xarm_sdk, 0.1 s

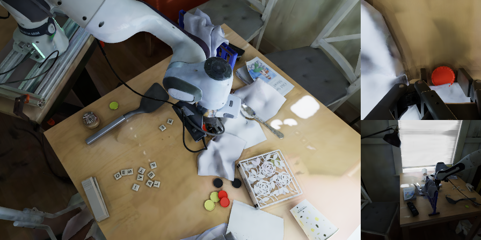R 705 -165 10, 0 0 -100, -75 66 0, 48. Camera 727 -548 820, -13 43 -89, 96 29 0
arm.set_servo_cartesian([704.9, -164.8, 10.3, -179.8, 0.1, -131.5])
arm.set_gripper_position(466)

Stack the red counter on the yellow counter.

arm.set_servo_cartesian([702.5, -163.9, 12.2, -180.2, 0.0, -132.0])
arm.set_gripper_position(65)
